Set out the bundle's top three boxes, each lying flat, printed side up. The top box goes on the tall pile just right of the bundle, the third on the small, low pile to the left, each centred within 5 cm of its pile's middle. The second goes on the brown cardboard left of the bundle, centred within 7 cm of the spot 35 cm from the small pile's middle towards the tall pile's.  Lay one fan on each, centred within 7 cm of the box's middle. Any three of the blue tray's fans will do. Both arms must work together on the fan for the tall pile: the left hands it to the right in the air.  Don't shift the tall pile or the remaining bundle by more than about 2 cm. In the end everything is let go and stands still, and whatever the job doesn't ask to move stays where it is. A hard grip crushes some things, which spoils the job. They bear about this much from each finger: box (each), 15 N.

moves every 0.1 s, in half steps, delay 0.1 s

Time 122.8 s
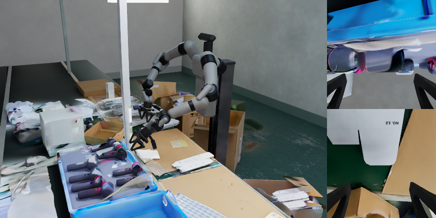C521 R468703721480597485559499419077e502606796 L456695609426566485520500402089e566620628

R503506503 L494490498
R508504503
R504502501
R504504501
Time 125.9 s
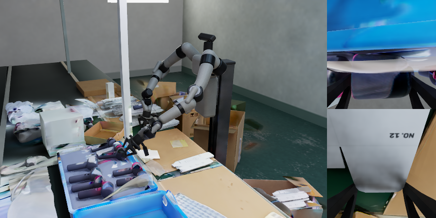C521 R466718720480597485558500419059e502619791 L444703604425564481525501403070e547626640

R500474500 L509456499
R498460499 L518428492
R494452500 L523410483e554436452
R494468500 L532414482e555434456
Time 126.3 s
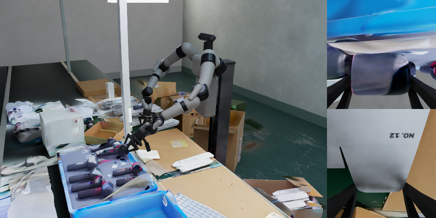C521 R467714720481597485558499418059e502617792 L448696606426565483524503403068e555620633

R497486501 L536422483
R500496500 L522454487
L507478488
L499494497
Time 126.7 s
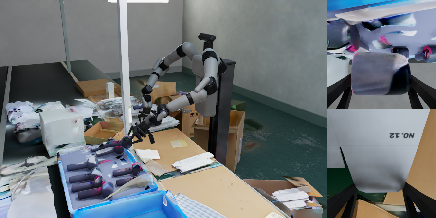C521 R466712720480597485558499418059e502615793 L453684605425564483524501403068e563611627

L499496497
L500498496
L500498496500498500507
L499498497
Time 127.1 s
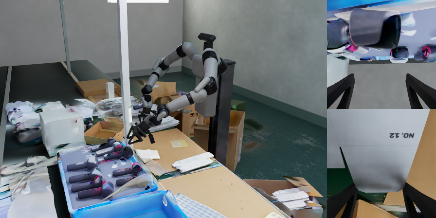C521 R466712720480597485558499419059e502615793 L453684605426564482524501403067e563611627

L498496499
L500500500500500500507
L500500500
hold
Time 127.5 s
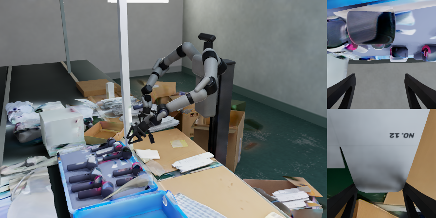C521 R466712720480597485558500419059e502615793 L453684605426564482525501403064e563610627

L500500500500500500507
hold
hold
L500500500500500500507
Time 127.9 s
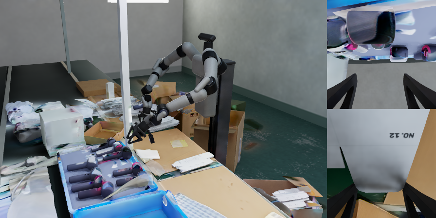C521 R466712720480597485558500419059e502615793 L453684605426564482525501403061e563610627

hold
hold
L500500500500500500507
hold
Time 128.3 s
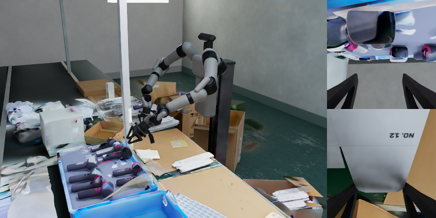C521 R466712720480597485558500419059e502615793 L453684605426564482525501403058e563610627

hold
L500502500500500500508
L500502500
R506502472500504500500 L509502505500500500534
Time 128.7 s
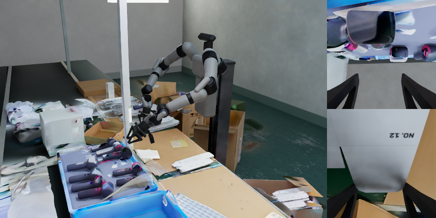C521 R466712720480597485558500419059e502615793 L453684605425564482525501403056e563610627

R512504445500506500500 L516504508500500500535
R521504401498508499500 L526516512500500500521
R522508382497514501500 L529528513
R527510369496514500500e500574425 L532540516
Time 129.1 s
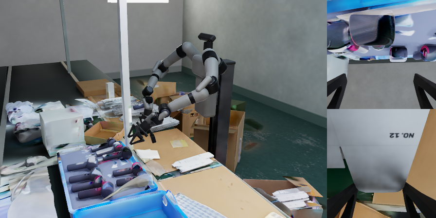C521 R469712711480597488556502417059e500618788 L455684605425564481525501403088e565610626

R528510367496514499500e507578417 L532542516
R531518388497512497500 L525534513
R530522407496510499500 L516528510
R515528437497510501500 L501520503
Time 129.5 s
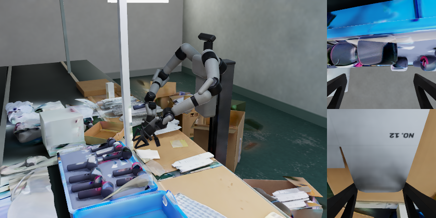C521 R475714684478597488549500413059e500631771 L461692609426565482525501403088e569612626

R505534463497508503500 L491518501
R501538481497504503500 L490512505
R502542490497504503500 L494504504
R500530494497504503519e515526493
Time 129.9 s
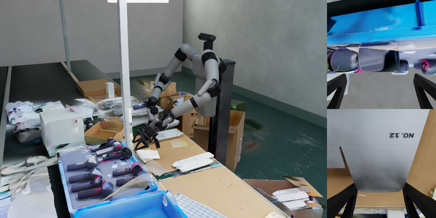C521 R476720678475596488546501411059e502636764 L460694609426565481525501403088e568614626

R505512491498502499518e510518497
R501504496498502499510
R500500496
R497470503
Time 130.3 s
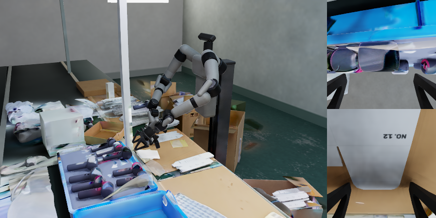C521 R477722677475596488546501411077e504639763 L460694609426564481525501403088e568614626

R495438507
R490424509
R479428516
R485460512
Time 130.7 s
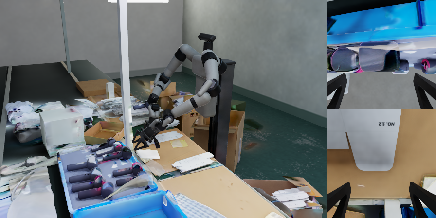C521 R478711677475596486546499411077e502635767 L460694609426564481525501403088e568614626

R491488507e500502506
R496500505e503508503
R499504504
R499504504
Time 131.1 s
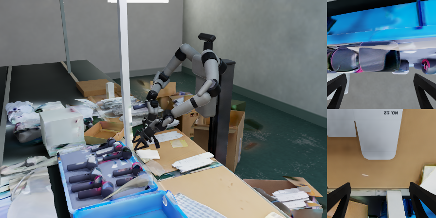C521 R476707677475596487546500411077e501634769 L460694609426564481525501403088e568614626

R497502503
R497502503
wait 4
L488512498
L474526495
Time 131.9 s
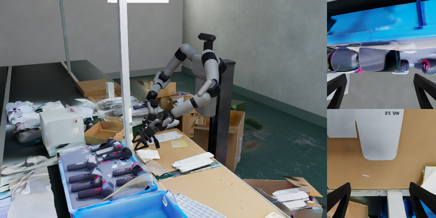C521 R476707678475596487545500411077e501634769 L460694609426564481525501403088e568614626

L467534496
L467536503
L467534503
L469534503
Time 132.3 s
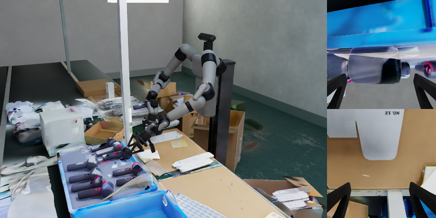C521 R476707678475596487545500411077e501634769 L454699607425563481525500403088e561620630

L483522506501500498495
L496512511503500499495
L503504503501500498490
L502502501501500498490
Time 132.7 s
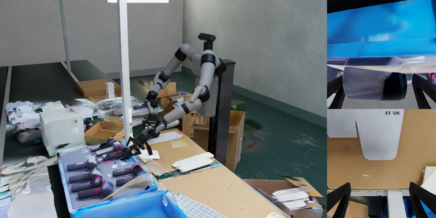C521 R476707678475596487545500411077e501634769 L450703606425563480526501403082e555624634

L502502501501500498490
L502502501501500498490
L502500501501500498490
L502500501501500498490
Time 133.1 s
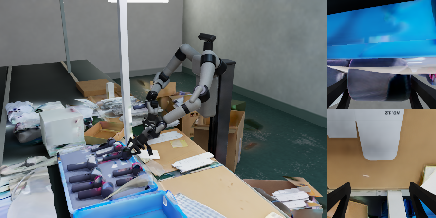C521 R476707678475596487545500411077e501634769 L450703606425564481526501403067e555624634

L499500502500500500490
L500500500500500500495
L500500500500500500495
L504480501500500500495
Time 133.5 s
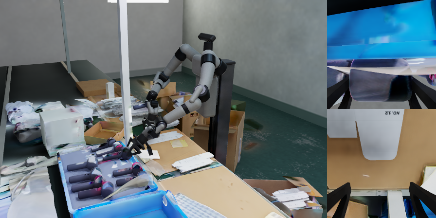C521 R476707678475596487545500411077e501634769 L450704606425564481526501403065e556623634

L506458500500500500505
L517432494
L525410484
L531408479495498502500
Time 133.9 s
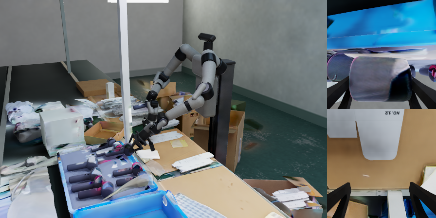C521 R476707678475596487545500411077e501634769 L453697610426565484524503403065e561618630

L535422481495498502500
L521456484
L507484488
L498494495
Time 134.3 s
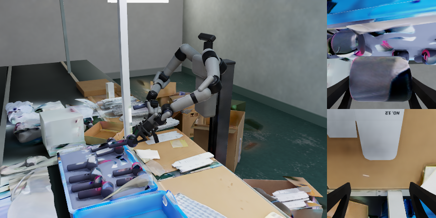C521 R476707678475596487545500411077e501634769 L459685608426565483524502403065e569608625

L498494493
L496494492
L496494494
L497496497
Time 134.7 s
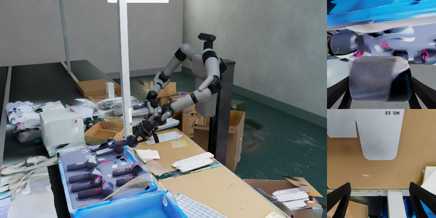C521 R476707678475596487545500411077e501634769 L459685608426565482524501403065e569608625

L497496497
L498496499
L497496501
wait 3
R492480521 L524500517
R485460541 L544500536
R471438572 L578504561
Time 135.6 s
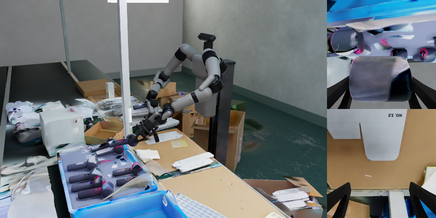C521 R476706679475596487545499411077e501634770 L459684608425564481525501403065e570608625

R459422589 L597504568
R452426606 L607504574
R454438613e515448593 L607504569e576468496
R459448617499500502500e526454593 L599506579e566480499
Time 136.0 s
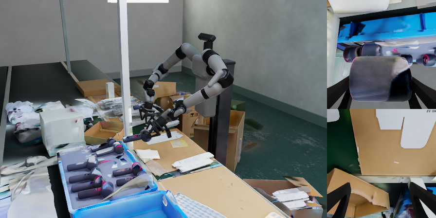C521 R468691699474596488545501411077e500621788 L479684626425564482524502403065e584599623

R465460619 L594514586501496498500
R474470623498500499500 L587528600502496494500
R466462622 L574528606502496494500
R460454620 L552528613502496494500
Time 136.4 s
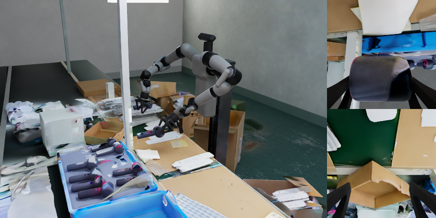C521 R460682723473595486545500411077e506610804 L497687644427565480527500404065e593597623

R460456620499500502500e541448556 L540532621504496495500
R460452615e541452549 L529536630504496495500
R469464619499500502500 L528540638507496494500
R478476618 L525540639507496494500
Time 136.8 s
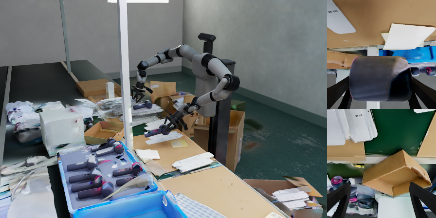C521 R450672747469594485545500411077e514598815 L505694666431568476532498405065e590608625

R469464614499500502500 L524538637507496494500
R471468591 L524542620507498494500e451588535
R479480573 L522546602505498493500e449574539
R495494532 L509536567
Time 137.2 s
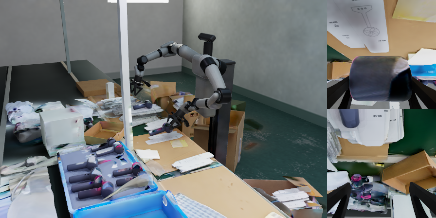C521 R444665768468594485545501411077e520588819 L511702691436573476535500406065e583627630

R501500509 L498526546
L505532532
R501500496 L509540527e473522520
R501500496 L506538519e470514519
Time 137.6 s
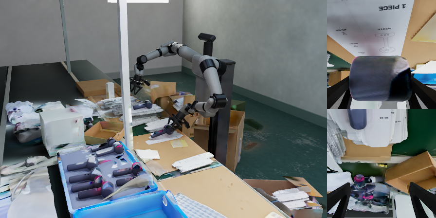C521 R444665770469594485545501411077e520587820 L511708698436573476535500406065e579635634

L501534520
L497518514502500501525
L503508510503500499525
L505502508503500499516e473488503
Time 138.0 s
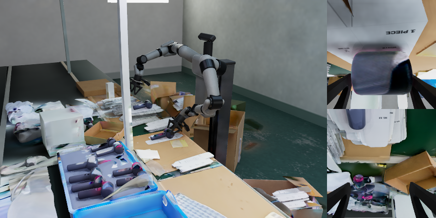C521 R444665770469594485545500411077e520587820 L511714700436572475536500407080e574637637

L505502508e467484503
L499470504
L492440499
L490422505501500496500
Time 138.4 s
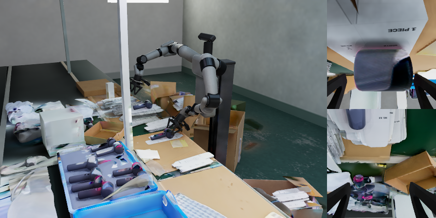C521 R444665770469594485545500411077e520587820 L511711701436573475537501407088e571634637

L491424507502500490500
L469446521506494483495e462472499
L448468532511488476495e447496517
L433484548514488473491
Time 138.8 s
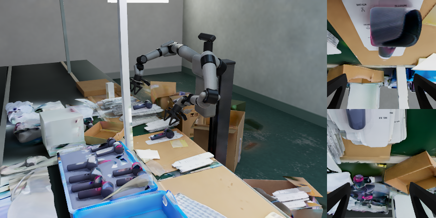C521 R444665770469594485545500411077e520587820 L505697703444579476542502409086e566629635

L436494557518488468494
L428504563518484464500
L422506572518484462500
L428526580517490470500
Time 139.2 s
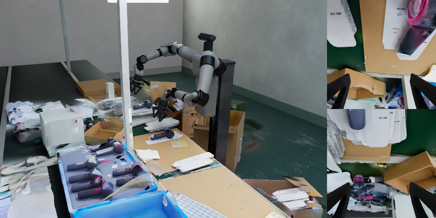C521 R444665770469594485545500411077e520587820 L487695711466592480554502416078e553634644

L432546581513494477500
L460558568508498484500e444508575
L472548558505502493500e458496557
L487522536
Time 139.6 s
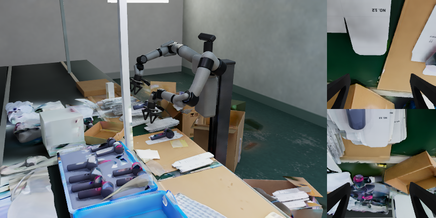C521 R444665770469594485545500411077e520587820 L474705722480597485560499420078e542639658

L499504521
L505500510
L505500510
L505500510
L505500510
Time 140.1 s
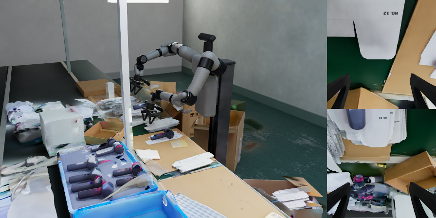C521 R444665770469594485545500411077e520587820 L472706724481597485560499420078e540639661

L505502508
L502500505
hold
hold
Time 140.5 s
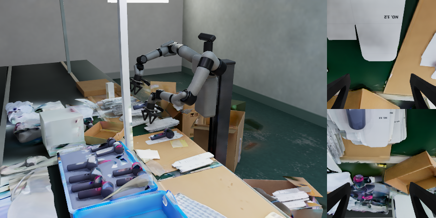C521 R444665770469594485545500411077e520587820 L473706725480597485559500419078e539639662

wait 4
L496524499
L492546497
L494556493
L501554496
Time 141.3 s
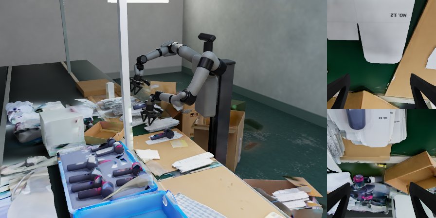C521 R444665770469594485545500411077e520587820 L471711725479597486560501420078e539639663

L501544503
L503540503
L506524502500504500495
L506512502500504500495
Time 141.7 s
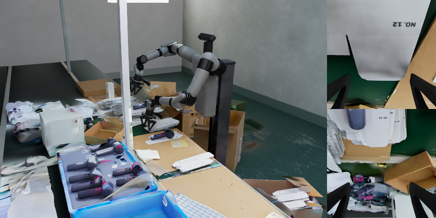C521 R444665770469594485545500411077e520587820 L471719724479597486560501420077e539641666

L503504499498502499494
L504504500499502497494
L504504500499502497494
L505504498498502499494
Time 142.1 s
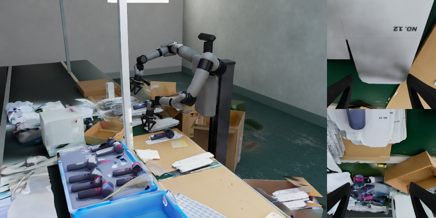C521 R444665770469594485545500411077e520587820 L471719725479597486559501419069e539642666

L503504497498500499494
L501502498500500500494
L501502498500500500494
L503502499500500500495
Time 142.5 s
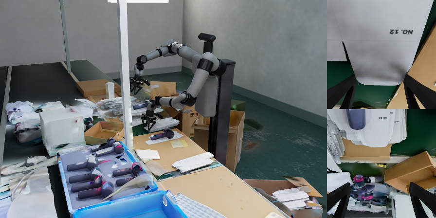C521 R444665770469594485545500411077e520587820 L471719725479597486558501419061e539642666

hold
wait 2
L501470498500500500507
L501438498
L496410499
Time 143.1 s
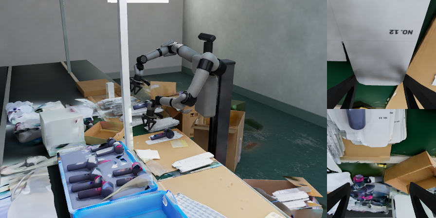C521 R444665770469594485545500411077e520587820 L472717725480597486558500419060e540641665

L492396499
L491434495
L495480492e490480492
L501502492e492486497
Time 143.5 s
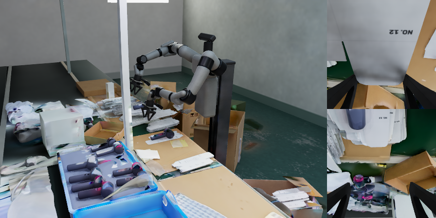C521 R444665770469594485545500411077e520587820 L471701726478597487557502418060e538637661

L500502494
L494496498
L494496498
L496498500
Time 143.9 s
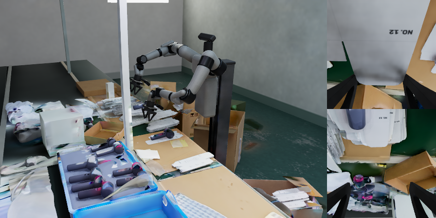C521 R444665770469594485545500411077e520587820 L472702725479597486557500418060e538635660

hold
hold
hold
hold
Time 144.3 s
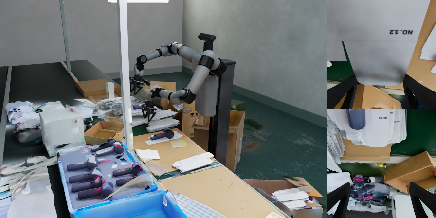C521 R444665770469594485545500411077e520587820 L472702725479597486558501418060e538635660

L513500471
L524500441500502500500
L538502397498504499500
L548502377498506499500
L554504364496506499500
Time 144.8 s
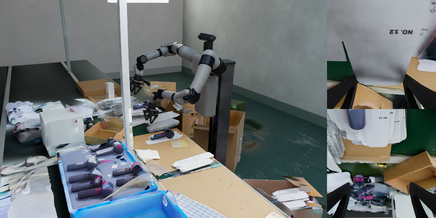C521 R444665770469594485545500411077e520587820 L477702712479597487557502418060e545631649

L555504363497506497500
L554502364499506497500
L552498364498506499500
L554498364498506499500e588450447
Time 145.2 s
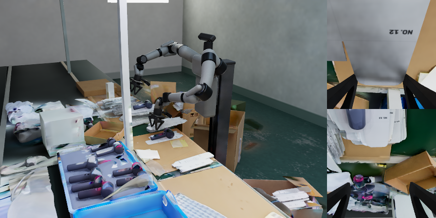C521 R444665770469594485545500411077e520587820 L487703685479597488554501416060e559620633

L555500367498506499500e586456457
L557506368
L569516372498506495500
L560512371497504497500
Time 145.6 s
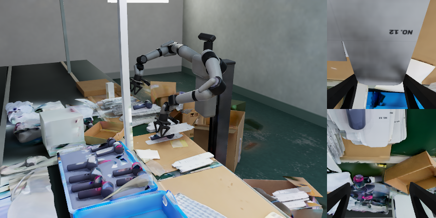C521 R444665770469594485545500411077e520587820 L497702659478597489551502414060e575609625

L554510366
L557512361e553478490
L558514366e548488492
L568526374
